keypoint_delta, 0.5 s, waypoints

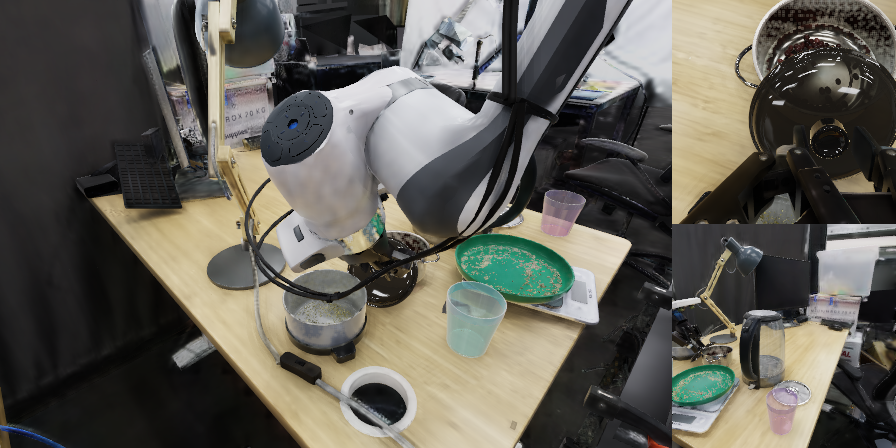R 61 345 471, 28 80 53, 88 0 -47, 39. Camera 406, -1 49 87, 100 2 0

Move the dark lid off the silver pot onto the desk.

R500500500537499482468498520
